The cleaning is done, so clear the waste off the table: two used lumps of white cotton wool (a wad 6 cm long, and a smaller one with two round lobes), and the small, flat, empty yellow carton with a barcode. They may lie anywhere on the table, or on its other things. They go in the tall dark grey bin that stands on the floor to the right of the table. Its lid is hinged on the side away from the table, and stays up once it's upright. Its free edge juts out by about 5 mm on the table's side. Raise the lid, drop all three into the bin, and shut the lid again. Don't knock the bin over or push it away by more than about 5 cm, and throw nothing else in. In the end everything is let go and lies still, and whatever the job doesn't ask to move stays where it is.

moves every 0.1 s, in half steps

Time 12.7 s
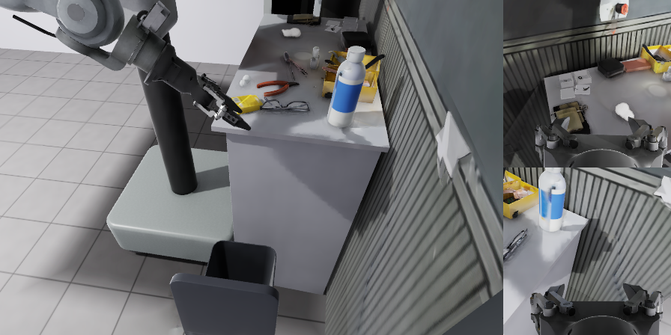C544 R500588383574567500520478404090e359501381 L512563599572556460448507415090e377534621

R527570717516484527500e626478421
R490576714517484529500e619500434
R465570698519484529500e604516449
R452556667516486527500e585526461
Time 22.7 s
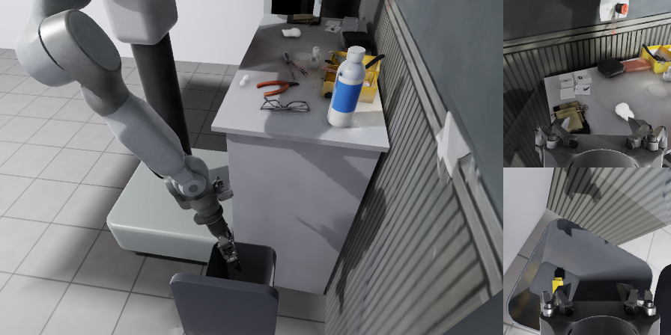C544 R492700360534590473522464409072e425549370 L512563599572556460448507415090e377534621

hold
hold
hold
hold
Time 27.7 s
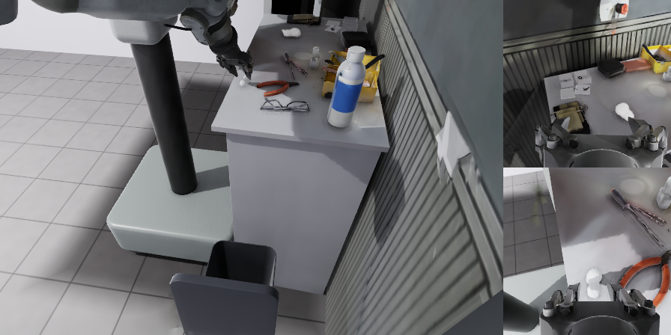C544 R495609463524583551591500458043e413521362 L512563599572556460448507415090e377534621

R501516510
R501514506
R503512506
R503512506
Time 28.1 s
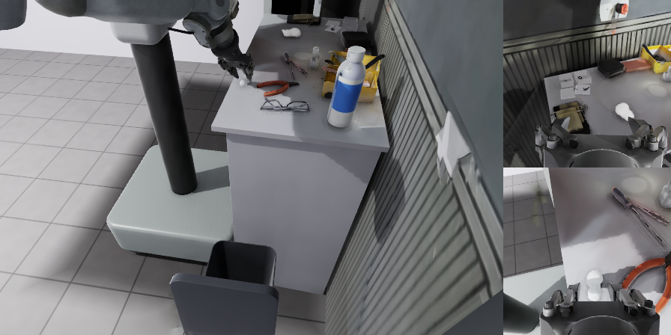C544 R495611465523583551591500459043e415523363 L512563599572556460448507415090e377534621

R503510506
R500510504
R500508502
R500506500e506492499
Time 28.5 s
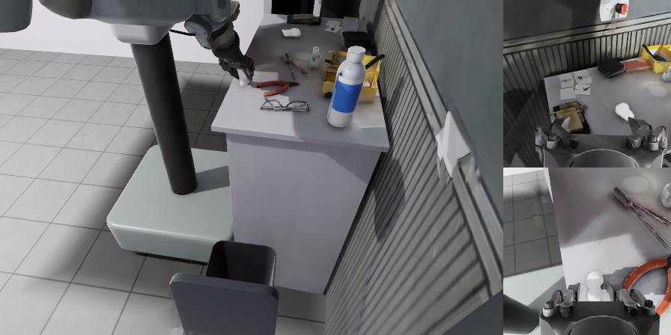C544 R495613466523583551591500459043e417523363 L512563599572556460448507415090e377534621

Re504490500
R504500498
R504498500
hold
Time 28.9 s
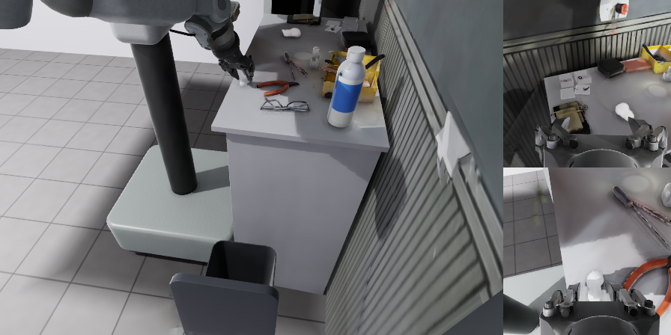C544 R495613466523583551591500459043e417522363 L512563599572556460448507415090e377534621

hold
hold
R500500500500500500494
R500500500500500500494
R502500500500500500488
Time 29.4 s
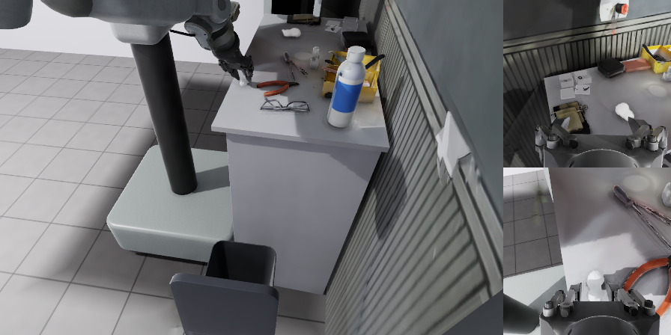C544 R495613466523583551591500459037e417522363 L512563599572556460448507415090e377534621

R502500500500500500488
R500500500500500500488
R500500500500500500488
R500500500500500500488
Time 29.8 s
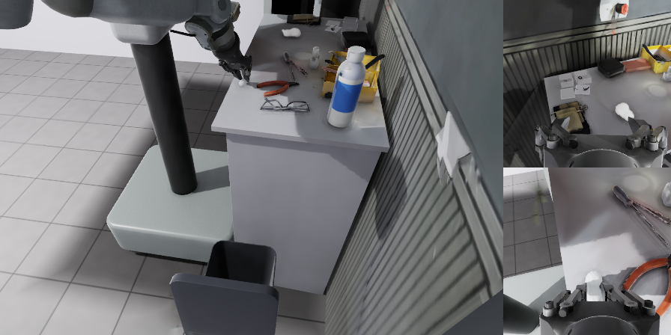C544 R496613466523583551591500459021e418522363 L512563599572556460448507415090e377534621

R500500500500500500488
R500500500500500500490
R500500500500500500491
R500500500500500500495
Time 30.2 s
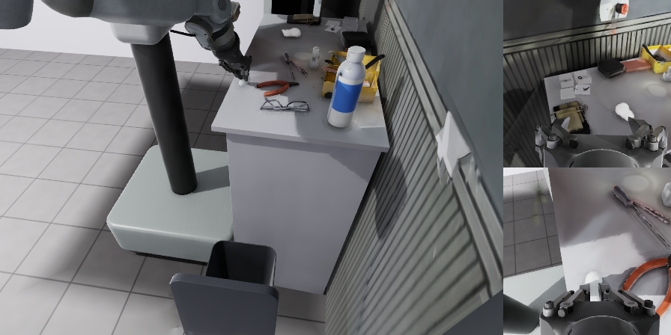C544 R496613466523583551591500459015e417522363 L512563599572556460448507415090e377534621

R500500500500500500495
R500500500500500500495
R500500500500500500504
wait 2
R497454492500500500507
R495408486
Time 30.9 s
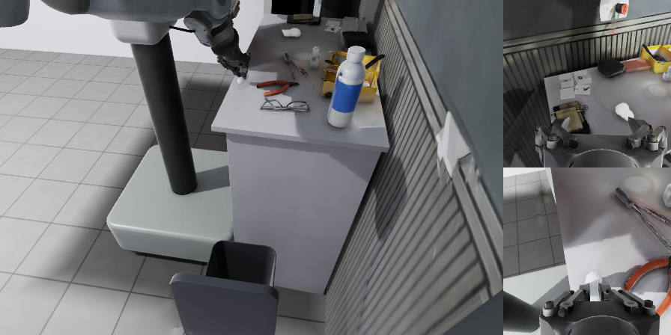C544 R494608465521583551591502459015e416521362 L512563599572556460448507415090e377534621

R505426488
R507470493
hold
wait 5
R511488487502502496500e484496499
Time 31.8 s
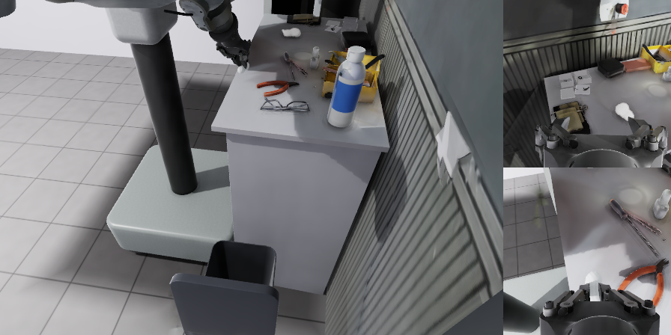C544 R495601464523583551591500459015e411519362 L512563599572556460448507415090e377534621

R538458453503502484500e452486500
R564420400499502470500e410476506
R571390345493502460500e373472515
R550376307484502457500e352476529
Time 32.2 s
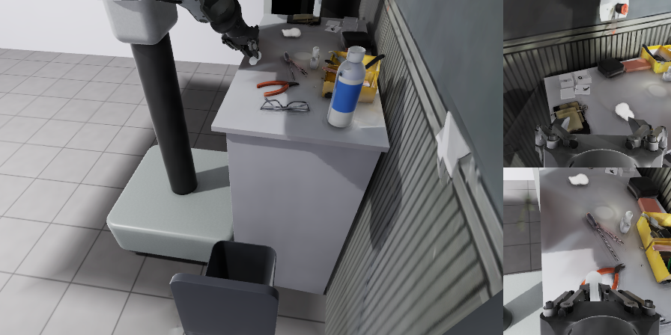C544 R503587450535577553591484462015e398516363 L512563599572556460448507415090e377534621

R514380288474502460500e345484543
R480398293469502469500e358494552
R461424327472504478500e388502550
R466454384481506490500e429506536
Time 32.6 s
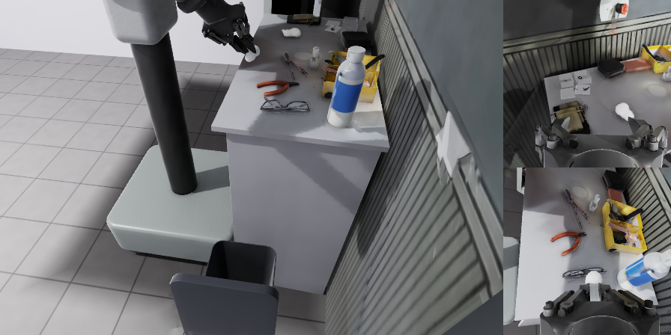C544 R499568411552577538585458469015e371514372 L512563599572556460448507415090e377534621

R483480447492504497500e469504517
R499494486
R502500496
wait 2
R507508491500502500500e506498497
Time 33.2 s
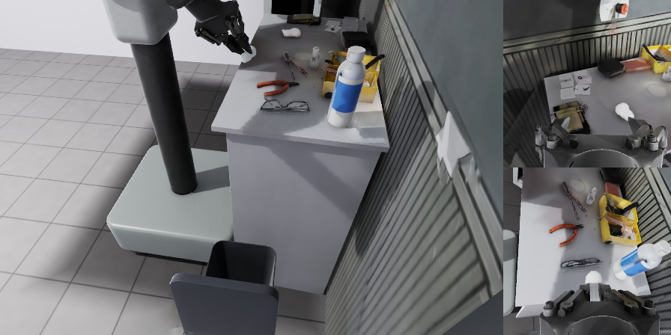C544 R498566407553577536584456469015e369514373 L512563599572556460448507415090e377534621

R524532476500506504500e525494486
R542570454501512512500e554488473
R557612435502518520500e583488461
R561658420500520526500e609496457
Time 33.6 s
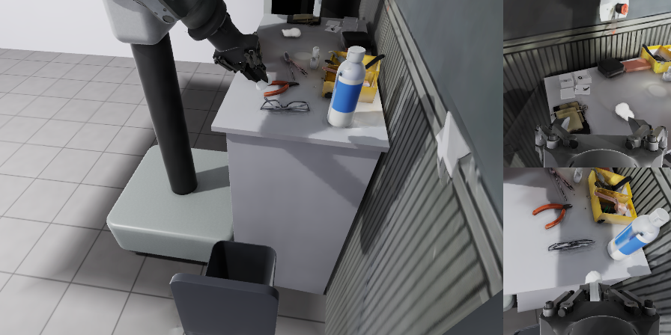C544 R508580395551581530584462460015e380513369 L512563599572556460448507415090e377534621

R555706413495522531500e629508457
R538748410489524535500e642526466
R509780417483520538500e649550477
R476796426477516540500e646570491
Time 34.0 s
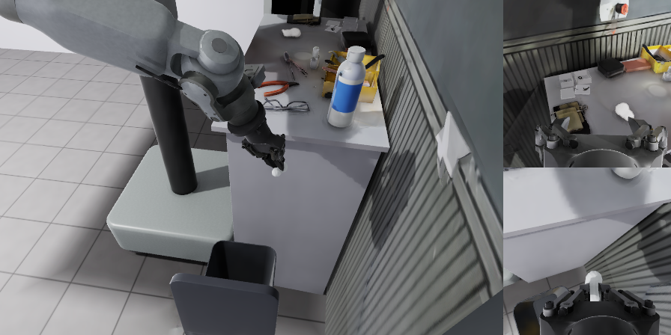C544 R516627375537592513582475449015e405519363 L512563599572556460448507415090e377534621

R443796439473510540500e637590506
R417782451471504537500e620602522
R404754462469500533500e599608534
R397716475472496528500e578604541
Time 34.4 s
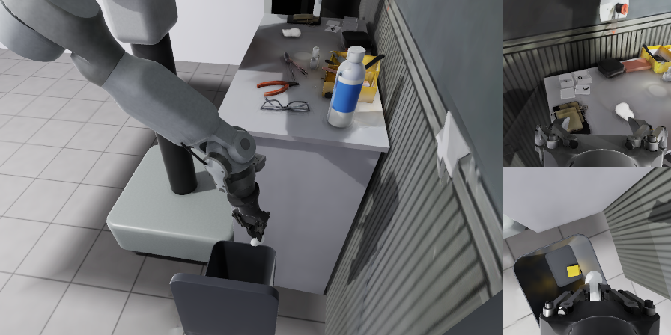C544 R502678362516598491585482450015e426537366 L512563599572556460448507415090e377534621

R409672492478492522500e558592541
R425626494481492518500e537572537
R452576502489494511500e520548524
R478534506496496504500e509522511
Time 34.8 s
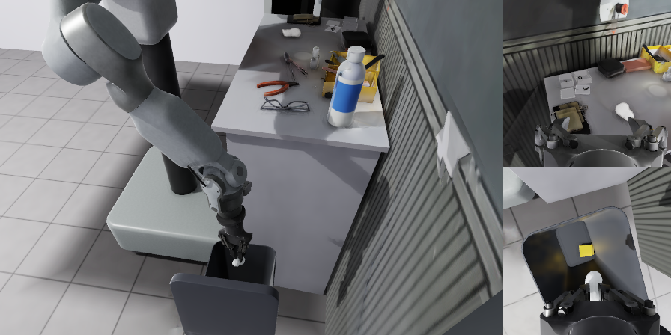C544 R491700361507598481588485455015e434549372 L512563599572556460448507415090e377534621

R492510503
R496502498
hold
hold
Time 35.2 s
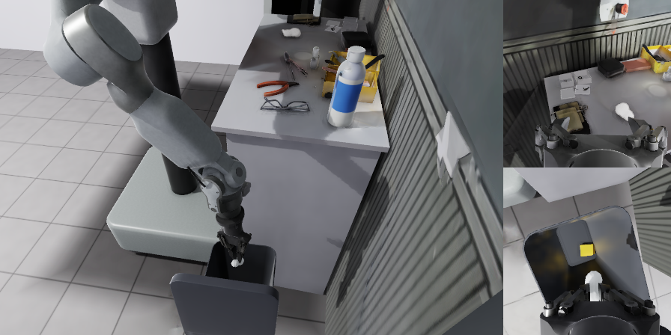C544 R490700361507598481588485456015e434549373 L512563599572556460448507415090e377534621

R498502500500500500540
R498502500500500500540
R498500500500500502540
R498500500500500502540
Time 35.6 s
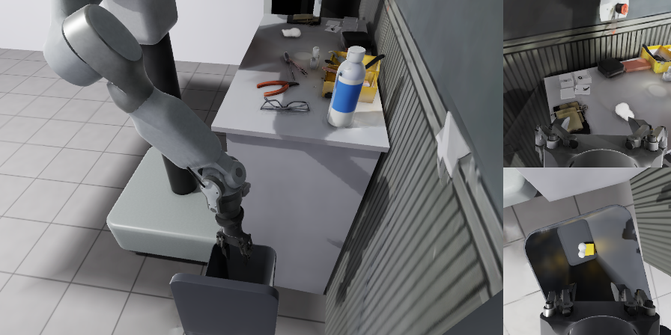C544 R490700361506598481589486456062e434549373 L512563599572556460448507415090e377534621

R502500500500500500534
R504500502500500498521
R502500502500500500507
hold
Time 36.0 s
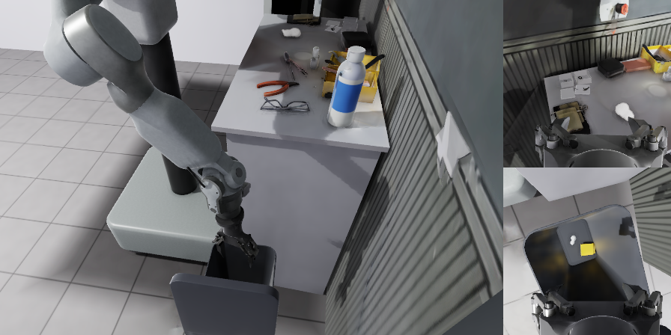C544 R490701361506598480589486456089e434549373 L512563599572556460448507415090e377534621

hold
hold
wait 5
R513488507504500498500e496492496
R547450528515500493500e489472485
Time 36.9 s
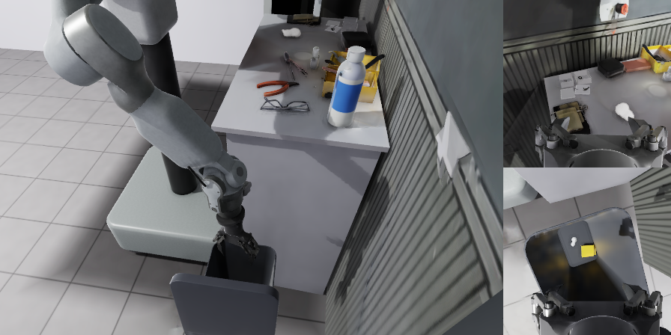C544 R491699363507598483589486456089e433548372 L512563599572556460448507415090e377534621

R595388554533498483500e475444470
R636316569542490474500e457418462
R651244575545480466500e436402459
R598322540526486476500e454436474
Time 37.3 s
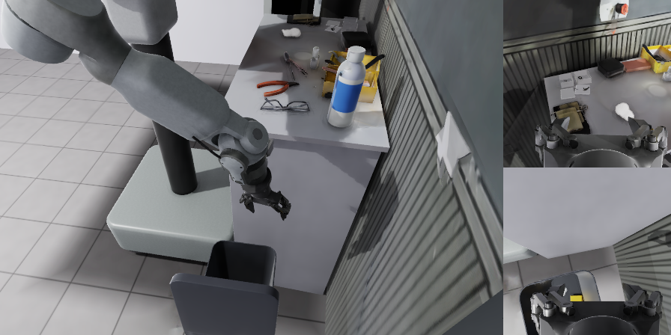C544 R515664378522597513590484460089e425534366 L512563599572556460448507415090e377534621

R579290537522480472500e442434479
R555220574527458468500e416422479
R555274537516472471500e435442486
R518278519506470471500e423450495
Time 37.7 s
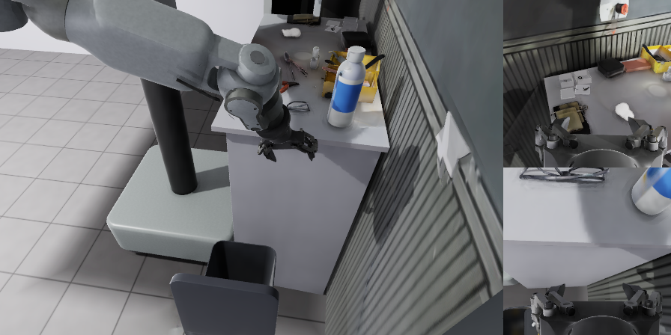C544 R525623387534589530593473474089e415523363 L512563599572556460448507415090e377534621

R466250545499448470500e404448500
R458212530488446459500e384450506
R433276510479456468500e393466513
R434346502478466476500e417482515
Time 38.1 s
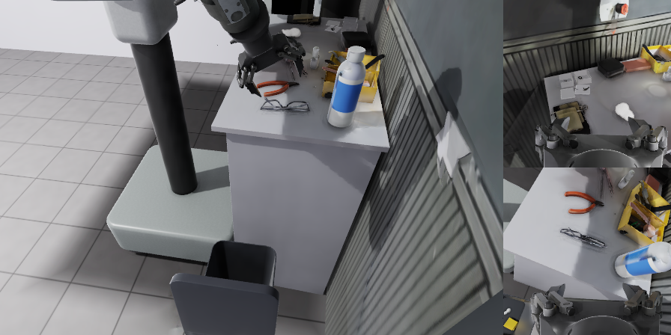C544 R512575395538584539588454514089e395515364 L512563599572556460448507415090e377534621

R456414498485480485500e449490510
R480466498494494495500e476496506
R492492501
hold
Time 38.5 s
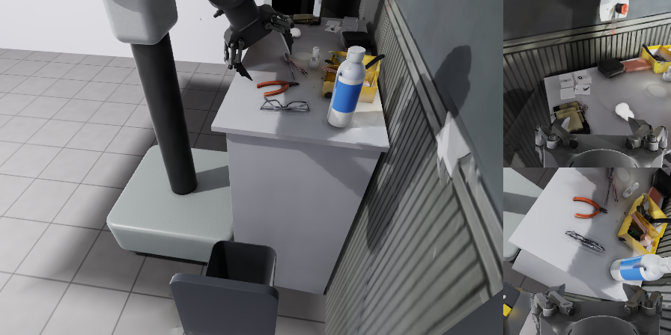C544 R508568394539584537585451521089e390514365 L512563599572556460448507415090e377534621

hold
hold
R505502508502498500500e504500500
R520506526508498499500e522504494
R545514556514498501500e549510490
